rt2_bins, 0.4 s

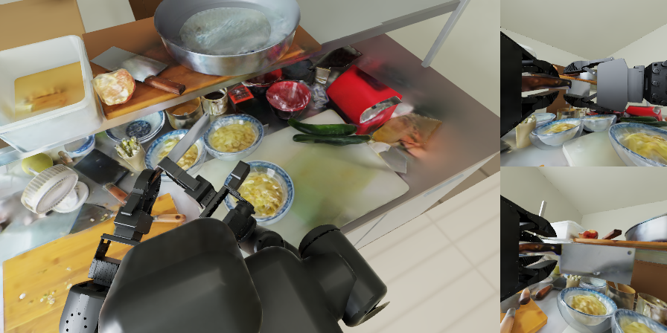R 426 -22 231, 88 46 9, 15 -11 -98, 55. L 419 17 225, 76 -62 18, 15 -10 -98, 31. Camera -20 -46 819, 50 -24 -83, -44 -90 0

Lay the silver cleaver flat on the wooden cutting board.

0 107 109 127 126 127 128 104 128 128 128 128 128 128 255
